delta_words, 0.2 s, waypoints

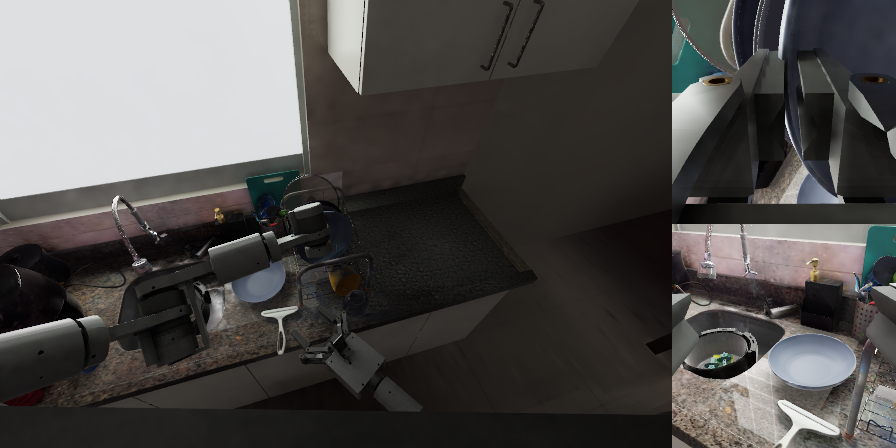R -65 697 296, -72 15 68, 68 0 73, 73. L -81 706 636, -14 61 78, 59 68 -43, 5. Base. Camera 1043, 1 75 66, 100 -1 0

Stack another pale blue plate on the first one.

R right 0 open 2 L right 3 up 7 near 8 tipaway 4 tipleft 2 close 5
